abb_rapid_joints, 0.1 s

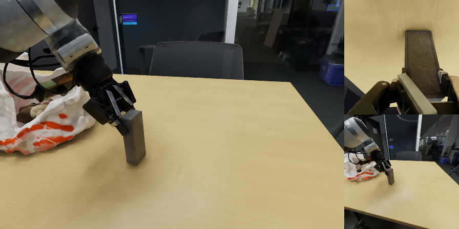R joints -3 1 22 -138 -47 126 127, 478 37 97, 14 -55 -82, 97 25 0, 47. Camera 172 -317 352, 71 54 -45, 60 -80 -2
MoveAbsJ [-2.9,1.3,21.5,-138.3,-47.3,126.2,127.3], vmax, fine, tool0;
g_MoveTo 46.6;

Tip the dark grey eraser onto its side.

MoveAbsJ [-2.9,1.3,21.6,-138.3,-47.4,126.2,127.3], vmax, fine, tool0;
g_MoveTo 86.3;
